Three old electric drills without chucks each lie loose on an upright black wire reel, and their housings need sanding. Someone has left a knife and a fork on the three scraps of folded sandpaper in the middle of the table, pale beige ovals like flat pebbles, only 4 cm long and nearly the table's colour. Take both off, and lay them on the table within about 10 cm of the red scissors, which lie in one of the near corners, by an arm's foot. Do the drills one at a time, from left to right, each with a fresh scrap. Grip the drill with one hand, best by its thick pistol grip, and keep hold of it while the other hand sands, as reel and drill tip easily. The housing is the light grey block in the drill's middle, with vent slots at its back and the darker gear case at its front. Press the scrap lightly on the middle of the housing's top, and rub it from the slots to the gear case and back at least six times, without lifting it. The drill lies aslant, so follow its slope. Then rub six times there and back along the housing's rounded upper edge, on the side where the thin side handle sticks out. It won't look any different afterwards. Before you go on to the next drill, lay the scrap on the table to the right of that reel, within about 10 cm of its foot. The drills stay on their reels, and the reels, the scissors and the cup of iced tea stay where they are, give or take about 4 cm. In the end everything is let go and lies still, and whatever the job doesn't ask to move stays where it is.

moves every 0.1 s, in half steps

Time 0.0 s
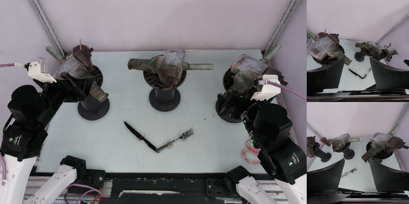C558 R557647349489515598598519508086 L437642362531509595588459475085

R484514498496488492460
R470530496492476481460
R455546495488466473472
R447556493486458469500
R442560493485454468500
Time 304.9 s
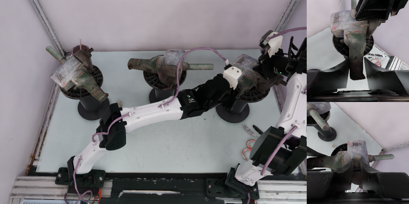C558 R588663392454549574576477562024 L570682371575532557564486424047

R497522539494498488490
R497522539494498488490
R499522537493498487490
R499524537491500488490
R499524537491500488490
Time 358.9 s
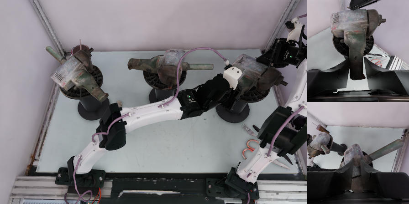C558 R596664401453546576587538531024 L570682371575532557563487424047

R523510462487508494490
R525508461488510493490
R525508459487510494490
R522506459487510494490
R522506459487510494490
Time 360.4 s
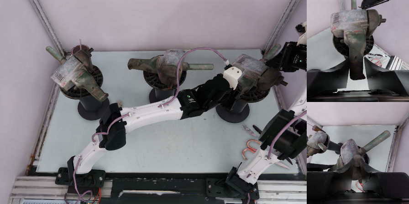C558 R603663395459548578590536525024 L570682371575532557563487424047

R468516515490494503490
R465518518490494503490
R471518520490494503490
R475520521492496504490
R481522521492496504490
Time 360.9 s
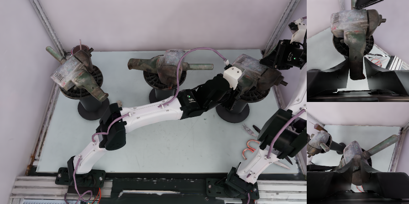C558 R598663398456548576589536529024 L570682371575532557563487424047

R479522524492496504490
R477524525492496504490
R478524528492496504490
R478524528492496504490
R478524528492496504490
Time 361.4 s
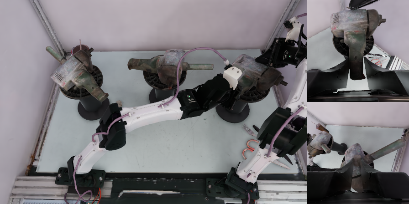C558 R595663401453547575587537531024 L570682371575532557563487424047

R478524528492496504490
R476526530492496504490
R476524530492494504490
R476524530492494504490
R476524530493494502490
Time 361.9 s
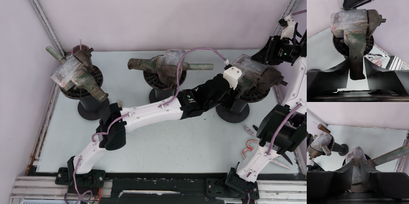C558 R592664404451546574586538534024 L570682371575532557563487424047

R475524529493496502490
R473524527493496502490
R485520516493498502490
R499520504492500501490
R509518495492504501490
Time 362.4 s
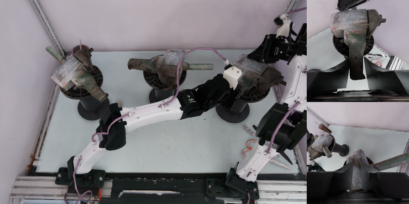C558 R589665406449545573585539536024 L570682371575532557563487424047

R513518490490504500490
R515518484490504500490
R520516480491506498490
R523516475490508497490
R522514472490508497490
R520512468490506497490
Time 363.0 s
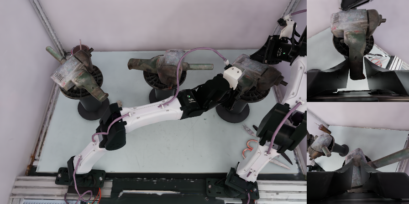C558 R592665405450545574585539534024 L570682371575532557563487424047

R523512465488508496490
R521512463489508494490
R518512464489506494490
R518510464489506494490
R520512462487508494490
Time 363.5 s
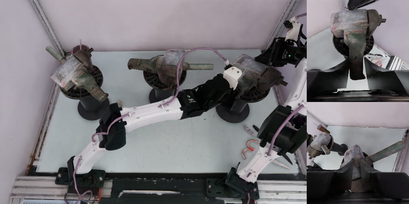C558 R596664402452546575587539531024 L570682371575532557563487424047

R520512465487508494490
R520510462487508494490
R521510461488510493490
R522508459488510493490
R522508459488510493490
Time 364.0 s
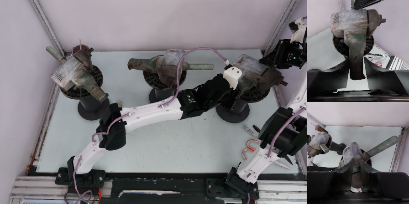C558 R599663398456547576588538528024 L570682371575532557563487424047

R521508461487508494490
R518510464488508496490
R518510464487508494490
R521506463488508493490
R520506462488508493490
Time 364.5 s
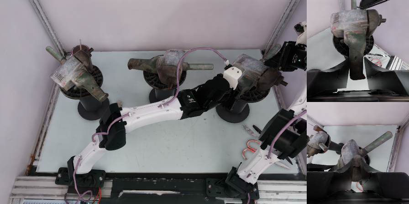C558 R602663396458548577589537526024 L570682371575532557563487424047

R508508473489506494490
R501510483488504496490
R492512491490502497490
R484512498488500499490
R482514501490498500490
R478516505490498500490
R473516512490496500490
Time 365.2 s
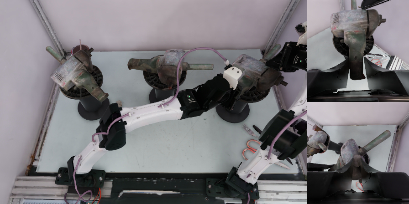C558 R603663395459548578590536525024 L570682371575532557563487424047

R469518516490494503490
R470518519490494503490
R474520520492496504490
R475520521492496504490
R480522522492496504490
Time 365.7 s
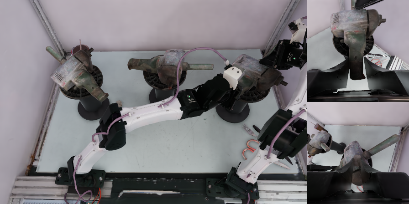C558 R598663397456548576589536529024 L570682371575532557563487424047

R480524525492496504490
R482524526492496504490
R478524528492496504490
R476524530492496504490
R476524530492496504490
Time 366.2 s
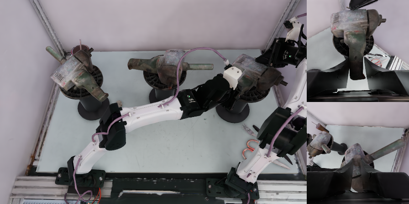C558 R595663401453547575587538531024 L570682371575532557563487424047

R478524528492496504490
R478524528493496502490
R478524528493496502490
R476524530493494502490
R476524530493494502490
